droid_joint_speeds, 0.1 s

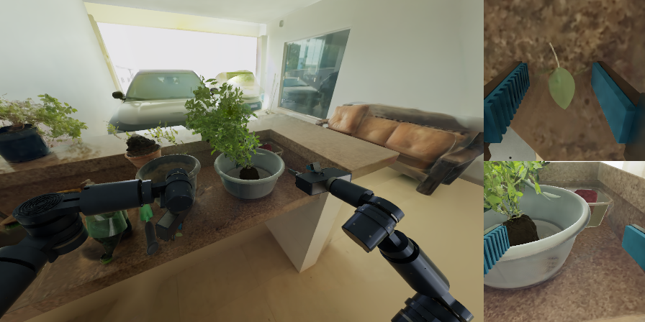R joints 138 -83 48 106 0 -71 -145, 669 -241 237, 92 28 -26, 29 -96 1, 80. L joints -1 83 7 -75 -83 96 -143, 539 267 18, 7 25 -97, 96 -27 0, 43. Torso joints 527. Base. Camera 144 0 589, 86 -1 -51, -1 -100 0

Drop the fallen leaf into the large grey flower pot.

[0.00, 0.00, 0.00, 0.00, 0.00, 0.00, 0.00, 0.13, 0.00, 0.00, 0.00, 0.00, 0.00, 0.00, 0.00, 0.54, 0.000, 0.000, 0.000, 0.00]
